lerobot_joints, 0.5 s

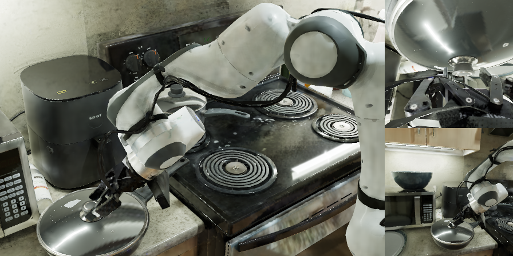R joints -9 22 28 -121 99 167 -125, 632 205 55, 51 52 -68, -71 71 1, 68. Camera -144 716 791, 58 -65 -50, -75 -67 0
{"j1.pos": -8.9, "j2.pos": 21.6, "j3.pos": 27.8, "j4.pos": -121.2, "j5.pos": 99.5, "j6.pos": 166.7, "j7.pos": -124.9, "grip.pos": 78}

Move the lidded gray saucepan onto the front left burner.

{"j1.pos": -11.1, "j2.pos": 9.7, "j3.pos": 26.8, "j4.pos": -128.6, "j5.pos": 90.0, "j6.pos": 161.6, "j7.pos": -111.1, "grip.pos": 78}
